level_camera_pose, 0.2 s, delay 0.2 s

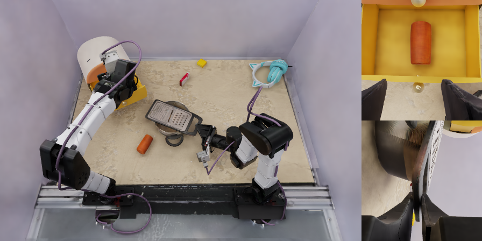R 78 895 445, -89 22 40, -20 -98 9, 9. L -246 733 543, -40 58 71, 88 2 48, 65. Camera 974, 0 88 47, 100 0 0
R520724361411522540480402509009 L439683386460558571588502548065

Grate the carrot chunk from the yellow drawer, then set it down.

R520724361411522540480402509000 L435687393462563568588501548066
